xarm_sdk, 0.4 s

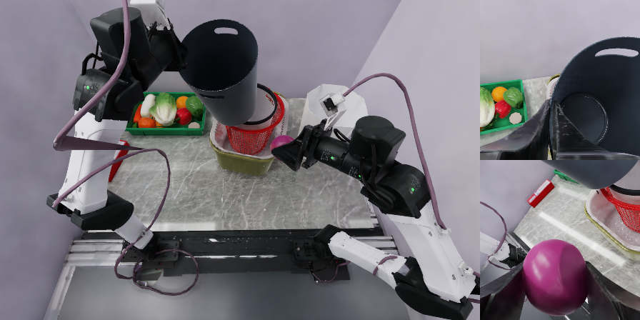R 178 -114 424, 65 72 -25, 58 -68 -45, 61. L 380 133 548, 96 -26 -10, -25 -96 16, 5. Camera -124 6 864, 51 -2 -86, -1 -100 2
right.set_servo_cartesian([178.0, -114.0, 424.5, -118.8, -59.2, -16.6])
right.set_gripper_position(578)
left.set_servo_cartesian([379.9, 132.8, 547.7, 123.6, -79.2, 41.5])
left.set_gripper_position(48)

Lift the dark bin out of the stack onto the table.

right.set_servo_cartesian([177.9, -114.0, 424.5, -118.8, -59.2, -16.6])
right.set_gripper_position(201)
left.set_servo_cartesian([326.5, 119.7, 602.7, -30.2, -81.6, 194.0])
left.set_gripper_position(0)
